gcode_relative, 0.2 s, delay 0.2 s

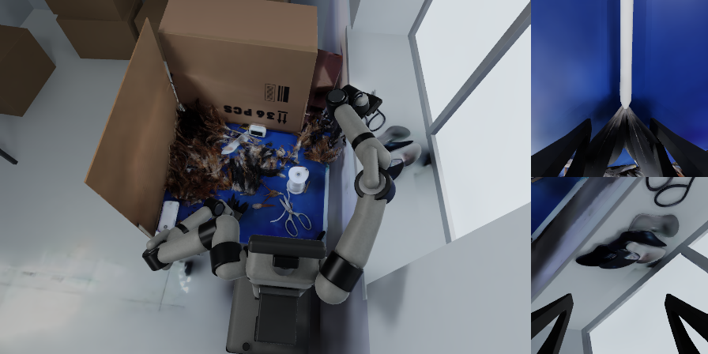R 512 -263 520, 12 -38 -92, 70 -63 35, 89. L 298 220 16, 22 -9 -97, 39 92 0, 56. Camera -194 48 1392, 46 2 -89, 7 -100 1

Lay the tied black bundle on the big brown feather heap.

T2 G91 G1 X0.5 Y0.2 Z0.3 A0.1 B-0.1 C0.0 S48.6
